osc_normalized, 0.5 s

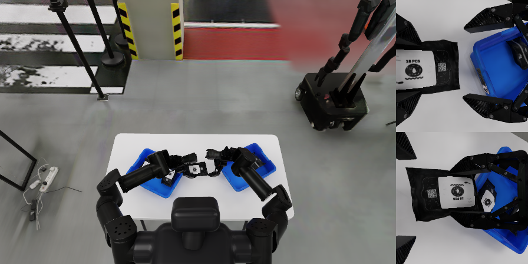R 502 -66 146, 6 57 -82, 98 11 14, 103. L 486 2 137, 17 -54 -83, -98 -12 -13, 66. Camera -120 -17 1431, 57 0 -82, 1 -100 0

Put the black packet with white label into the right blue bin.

[-0.007, 0.057, -0.014, 0.000, 0.000, 0.000, -1.00, 0.002, -0.057, 0.000, 0.000, 0.000, 0.000, 0.50]
